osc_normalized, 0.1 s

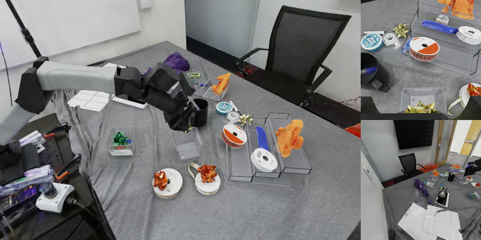R 550 -306 135, 66 -27 -70, -37 -93 0, 46. Camera 269 -727 623, 40 63 -67, 81 -58 -6

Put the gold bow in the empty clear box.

[-0.005, 0.005, -0.024, 0.003, 0.008, 0.001, -0.16]
